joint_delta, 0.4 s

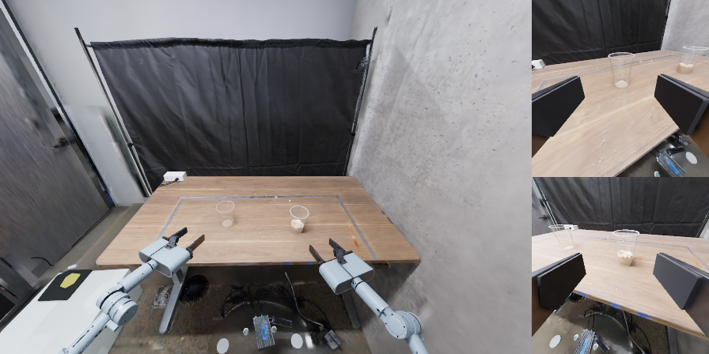R joints 96 -76 -96 -101 43 25 -29, 541 -234 135, 92 34 -21, 35 -94 0, 88. L joints -83 -73 112 -116 -5 20 -6, 588 298 136, 89 -41 -20, -42 -91 0, 88. Base. Camera 69 2 749, 85 -1 -52, 0 -100 2

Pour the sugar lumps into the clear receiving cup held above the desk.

B507502500
